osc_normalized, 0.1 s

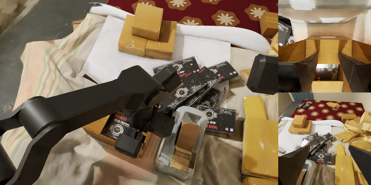R 356 -233 317, 76 2 -65, 2 -100 -1, 86. L 266 41 78, -1 0 -100, -97 22 1, 43. Camera 82 10 642, 47 8 -88, 18 -98 0

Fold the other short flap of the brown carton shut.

[0.000, 0.000, 0.000, 0.000, 0.000, 0.000, -1.00, 0.000, 0.015, -0.034, 0.000, 0.000, 0.000, -0.03]
